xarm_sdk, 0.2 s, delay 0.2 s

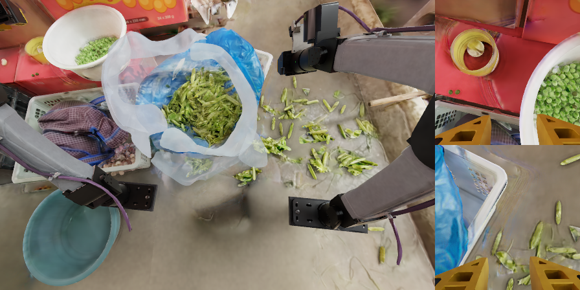R 468 -191 254, 59 12 -80, 20 -98 0, 28. L 436 612 408, 49 25 -84, 44 -90 -1, 31. Camera 25 -16 737, 28 7 -96, 9 -99 -5
right.set_servo_cartesian([467.5, -191.3, 254.3, -179.7, -37.2, 11.2])
right.set_gripper_position(257)
left.set_servo_cartesian([436.0, 612.2, 408.0, -179.1, -33.1, 25.6])
left.set_gripper_position(280)

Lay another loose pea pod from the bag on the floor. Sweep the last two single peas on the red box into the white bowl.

right.set_servo_cartesian([422.2, -82.6, 287.6, -179.7, -44.2, 10.9])
right.set_gripper_position(260)
left.set_servo_cartesian([412.0, 692.7, 338.1, -179.7, -32.9, 37.4])
left.set_gripper_position(283)
